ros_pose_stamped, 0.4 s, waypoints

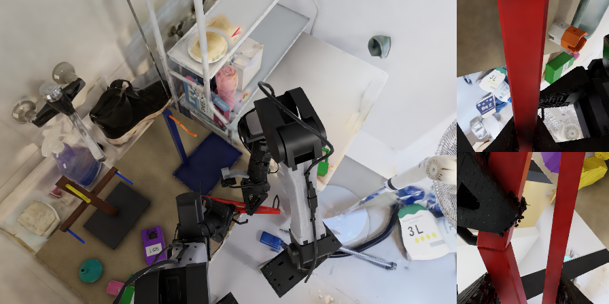R 183 -123 153, -54 62 -56, 51 -28 -81, 41. L 209 -78 170, 13 -73 -68, 44 -57 69, 11. Camera 71 30 987, 32 -23 -92, -58 -81 0
right_pose: {position: {x: 0.1830, y: -0.1231, z: 0.1526}, orientation: {x: -0.792, y: -0.392, z: 0.119, w: 0.452}}
right_gripper: {position: 0.0408}
left_pose: {position: {x: 0.2089, y: -0.0778, z: 0.1701}, orientation: {x: 0.884, y: 0.236, z: -0.033, w: 0.401}}
left_gripper: {position: 0.0109}

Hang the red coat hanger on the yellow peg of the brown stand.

right_pose: {position: {x: 0.1766, y: -0.1225, z: 0.1591}, orientation: {x: -0.788, y: -0.387, z: 0.133, w: 0.460}}
right_gripper: {position: 0.0652}
left_pose: {position: {x: 0.2107, y: -0.0770, z: 0.1702}, orientation: {x: 0.885, y: 0.244, z: -0.025, w: 0.396}}
left_gripper: {position: 0.0000}
